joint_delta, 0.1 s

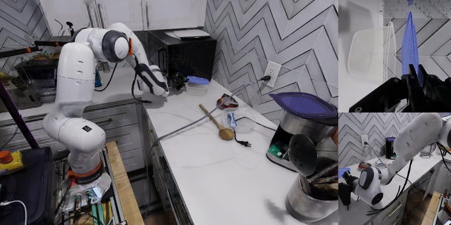R joints 36 23 -1 -113 -132 128 -121, 690 340 108, 99 0 -11, 11 0 99, 9. Camera 112 -558 582, 36 74 -57, 90 -44 -1

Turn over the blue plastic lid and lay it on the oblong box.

R502510500499496487508491
